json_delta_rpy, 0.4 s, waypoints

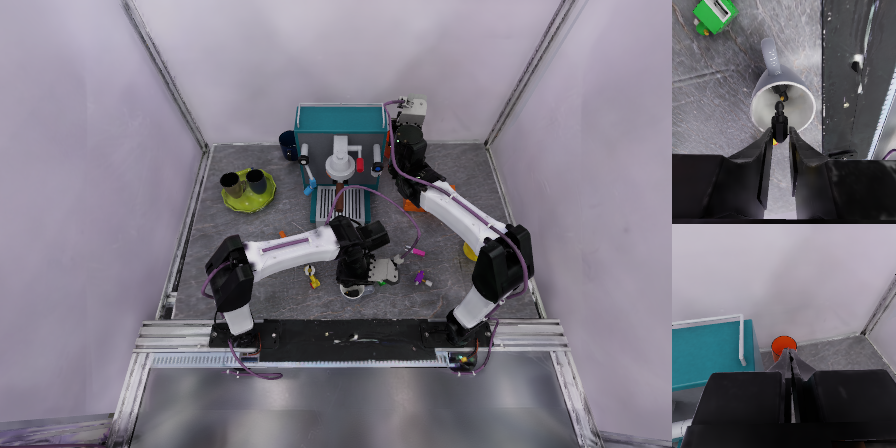R 489 -151 348, 98 -19 3, -19 -98 2, 0. L 125 4 111, -13 -21 -97, -98 17 9, 15. Camera -171 29 951, 50 1 -87, 0 -100 -1

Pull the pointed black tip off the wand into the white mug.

{"right": {"position": {"x": -0.2, "y": -0.3, "z": -1.8}, "rotation": {"roll": -0.1, "pitch": 0.2, "yaw": -0.1}}, "left": {"position": {"x": 0.4, "y": -0.2, "z": 0.0}, "rotation": {"roll": 0.0, "pitch": -0.1, "yaw": 0.0}, "grip": 0.37}}
